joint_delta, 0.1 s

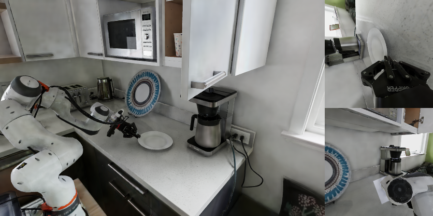R joints -68 -48 102 -135 -15 145 15, 512 163 39, 49 -67 -57, -33 46 -82, 4. Camera -80 -705 643, 64 68 -36, 72 -69 -2

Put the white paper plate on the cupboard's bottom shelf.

R615535360460479461448496
